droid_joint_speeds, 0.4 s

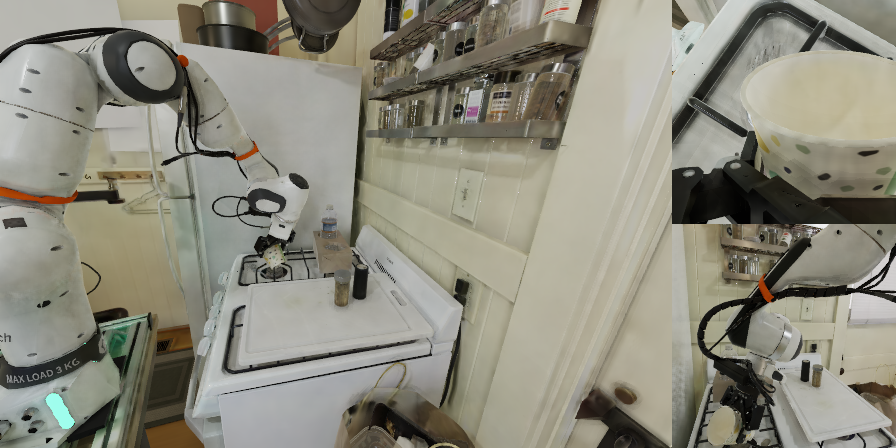R joints 28 21 0 -123 48 138 60, 469 343 45, -16 47 -87, 95 32 0, 87. Camera 262 -551 470, 45 84 -32, 89 -46 5

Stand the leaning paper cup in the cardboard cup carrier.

[0.02, 0.00, -0.01, 0.00, -0.02, 0.00, 0.03, 0.08]
